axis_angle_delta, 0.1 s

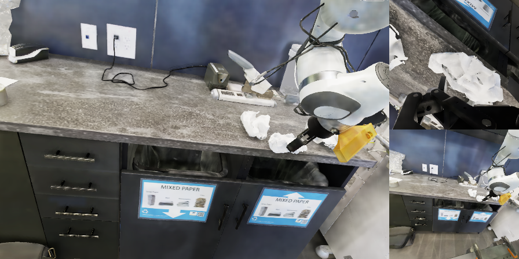R 567 -150 66, 52 -13 -85, -39 85 -37, 88. Camera 28 367 451, 81 -25 -53, -18 -97 18

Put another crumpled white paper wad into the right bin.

position: 1.3 -0.6 -1.9; rotation: -0.65 -0.76 0.01 0.5; gripper: 8.8
